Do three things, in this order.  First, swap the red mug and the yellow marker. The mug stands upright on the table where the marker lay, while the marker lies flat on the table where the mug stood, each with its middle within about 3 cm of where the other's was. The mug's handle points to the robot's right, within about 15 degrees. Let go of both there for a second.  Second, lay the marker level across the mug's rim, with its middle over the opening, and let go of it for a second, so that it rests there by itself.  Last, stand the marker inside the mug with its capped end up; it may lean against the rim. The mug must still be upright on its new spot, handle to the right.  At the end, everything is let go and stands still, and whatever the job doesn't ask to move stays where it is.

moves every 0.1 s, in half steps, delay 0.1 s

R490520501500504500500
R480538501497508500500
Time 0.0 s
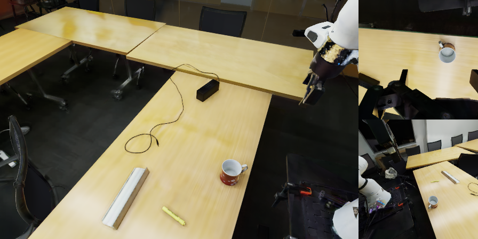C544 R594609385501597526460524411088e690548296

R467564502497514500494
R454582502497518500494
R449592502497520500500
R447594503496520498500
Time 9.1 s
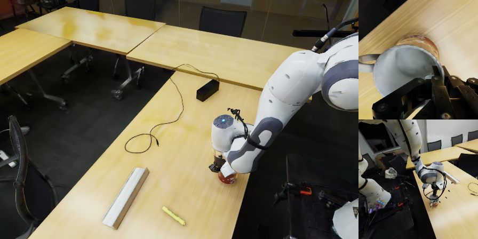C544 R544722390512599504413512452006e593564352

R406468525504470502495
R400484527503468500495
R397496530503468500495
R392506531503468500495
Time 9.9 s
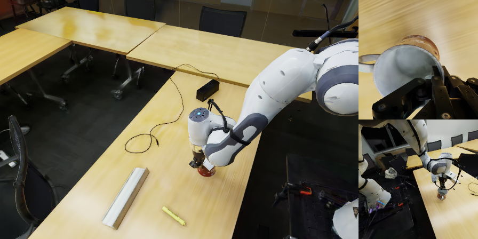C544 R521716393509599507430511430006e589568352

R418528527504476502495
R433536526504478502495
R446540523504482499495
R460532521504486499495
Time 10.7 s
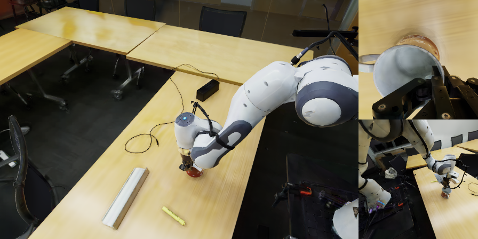C544 R509723395509599508442511420006e583579355

R480520514505494503495
R480520514505494503495
R480516514505494503495
R480514514505496503495
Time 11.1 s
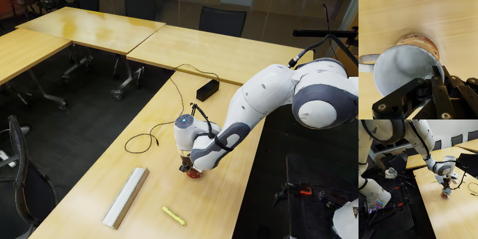C544 R509726395509599508443512419006e583581356

R480514514505496503495
R482510513505496503495
R482508513507496505495
R482506513507496505495
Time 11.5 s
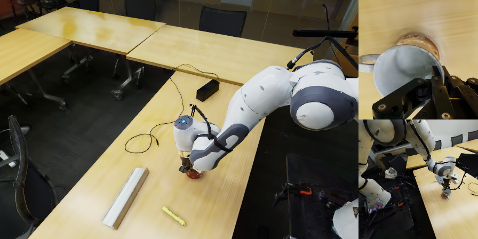C544 R509727395509599508443512418006e582582356

R482504513505496506495
R482502513505496506495
R482502513505496506495
R485504510504498505495
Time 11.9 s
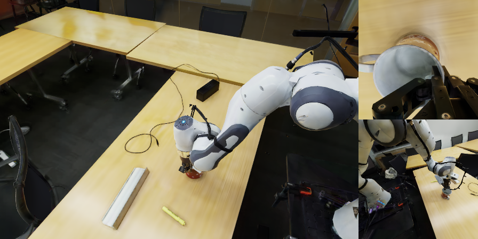C544 R508727395509599508444512418006e582582356

R491504508
R495504507
R498502504
hold
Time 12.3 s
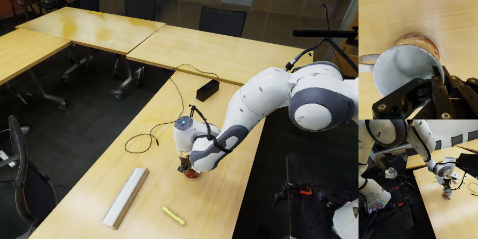C544 R507728396507599509444512418006e582583356

hold
hold
hold
R502498499502500499535
R502498499502500499535
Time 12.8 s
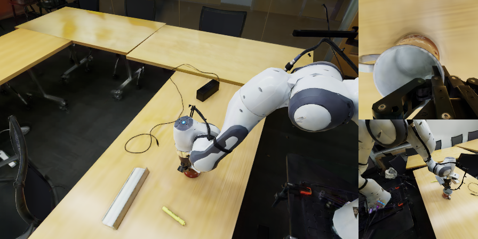C544 R506728397507599510445512418007e582583356

R502498499500500500532
R505500496499502498522
R507502496499502498513
R507502496
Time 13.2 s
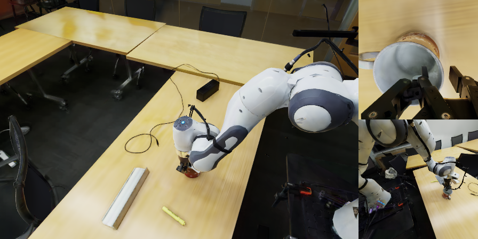C544 R506727397506599511445512417038e581583356

R507502496
R507502496
R507502496
R506502498
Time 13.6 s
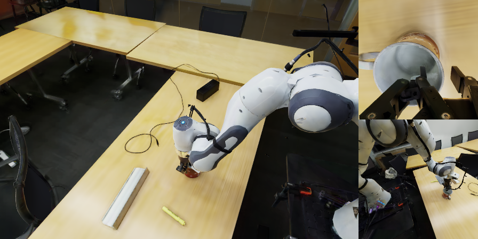C544 R506727397507599511445512418040e581583356

R506500498
hold
hold
R500478497
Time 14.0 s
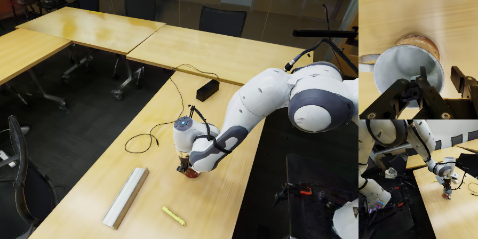C544 R507728397507599510444513418040e582582355

R499456498
R496422493
R494394484497502503500
R489398457
R486414431493502504500
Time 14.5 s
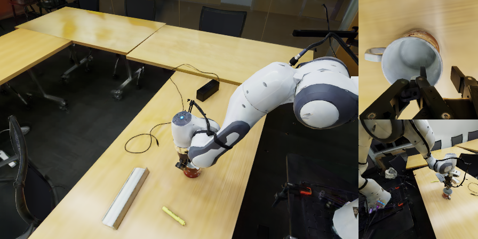C544 R505717397507599511444513418040e583578354

R482448408490504503507
R480474396490504503507
R477492396491504502505
R474496396493504504500
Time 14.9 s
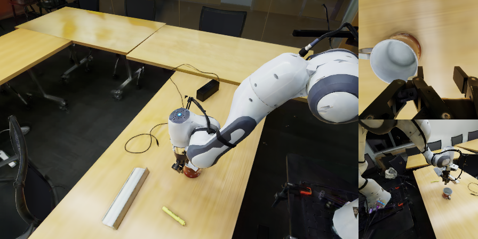C544 R502711386505599509443510418048e585572350

R470496397491506505500
R468494401492506506500
R465492404492506506507
R464490405492506506507
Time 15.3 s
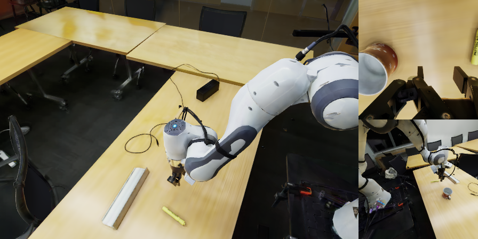C544 R498711371505600506442508419048e583571346

R463492408494504508500
R473492431494504508500
R475498443494504508500
R477504451494504508500
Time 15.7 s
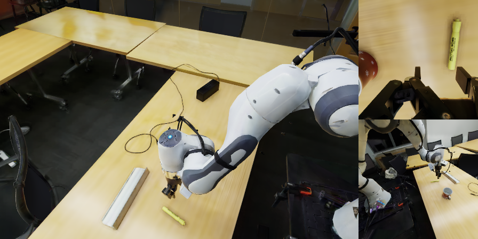C544 R494711359504600504441505419054e582571342

R478508456494504508500
R478512456495504507500
R481512466495504507500
R481518474495502507500
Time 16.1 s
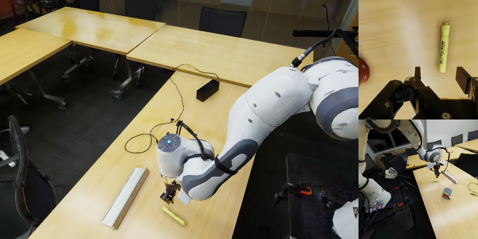C544 R492711354503600503440504420054e581571340

R483522483495502507500
R484526487495502507500
R482528489495502507500
R482530489495504507500
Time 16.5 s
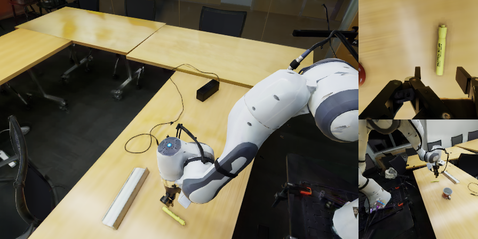C544 R492714352503600502440504420054e580572340

R481528490495504507500
R479524491495502507500
R478516493497502505500
R478512493497502505500
